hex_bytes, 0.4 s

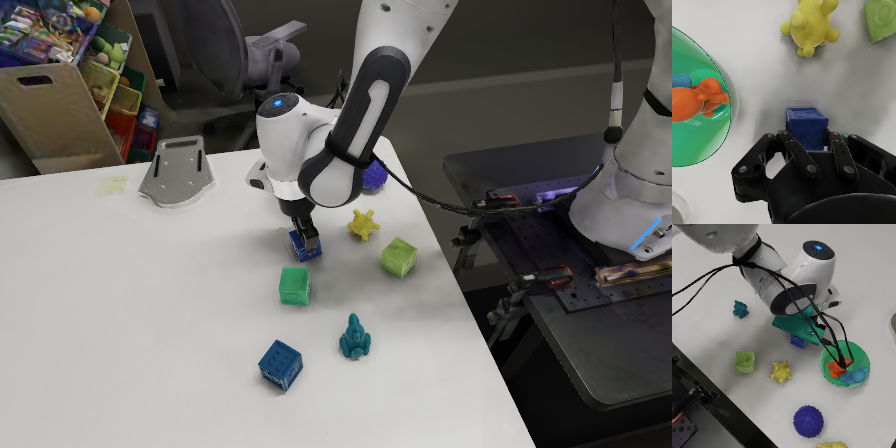R -69 687 578, 7 100 2, 41 -1 -91, 48. Camera 726, 0 74 67, 100 0 0

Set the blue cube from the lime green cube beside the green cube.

8047FC801800800800D29
